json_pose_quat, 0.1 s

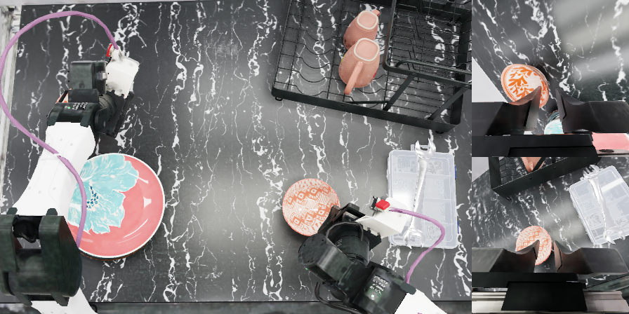R 244 -171 112, 82 -25 -52, -42 -88 -24, 35. L 464 314 58, 47 4 -88, -37 -90 -24, 33. Camera 123 39 1025, 25 0 -97, -1 -100 0
{"right": {"position": [0.244, -0.171, 0.112], "rotation": [0.004, 0.835, -0.247, 0.492], "gripper": 0.035}, "left": {"position": [0.464, 0.314, 0.058], "rotation": [0.073, -0.947, 0.211, -0.230], "gripper": 0.033}}

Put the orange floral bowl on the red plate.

{"right": {"gripper": 0.034}, "left": {"position": [0.467, 0.314, 0.058], "rotation": [0.075, -0.946, 0.210, -0.235], "gripper": 0.000}}
